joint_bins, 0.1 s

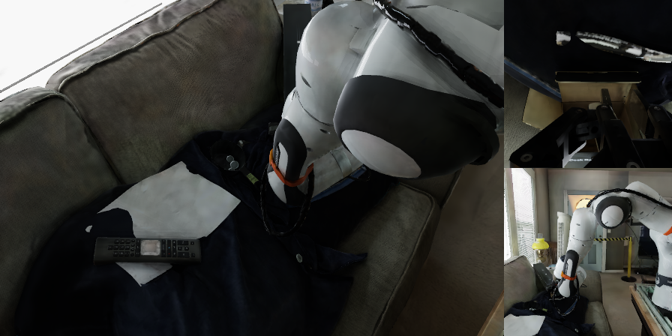R joints 22 62 -30 -114 25 194 33, 640 -200 134, 40 -46 -80, 74 67 -1, 26. Camera 213 398 818, 46 -48 -74, -72 -69 0

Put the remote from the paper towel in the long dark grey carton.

130 130 126 131 129 125 129 76
